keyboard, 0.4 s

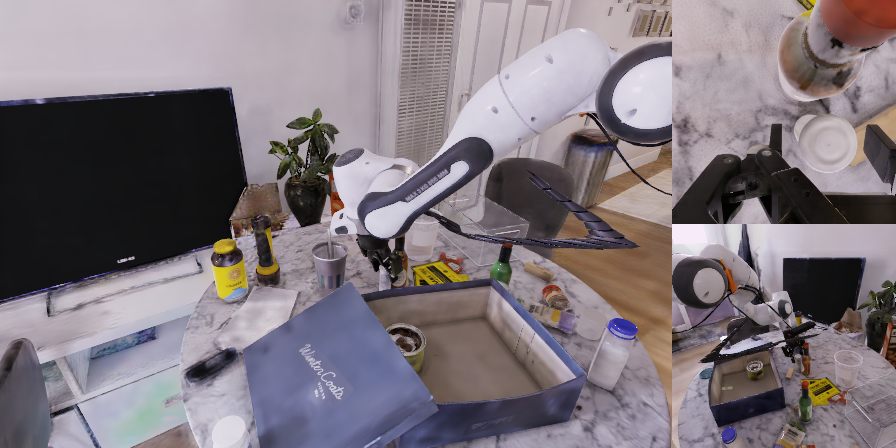R 116 514 745, 28 94 18, 56 -1 -83, 60. Camera 583, -1 44 90, 100 2 0

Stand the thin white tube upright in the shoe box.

> w1 x59
